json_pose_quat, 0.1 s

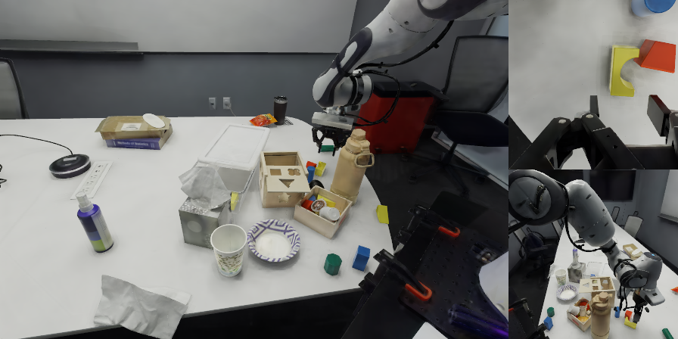R 581 -327 89, -4 2 -100, 94 34 -3, 52. Camera 172 513 609, 57 -59 -57, -71 -71 3
{"arm": {"position": [0.581, -0.327, 0.089], "rotation": [0.021, -0.575, -0.818, 0.002], "gripper": 0.052}}

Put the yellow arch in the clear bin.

{"arm": {"position": [0.590, -0.325, 0.085], "rotation": [0.012, -0.571, -0.821, -0.006]}}
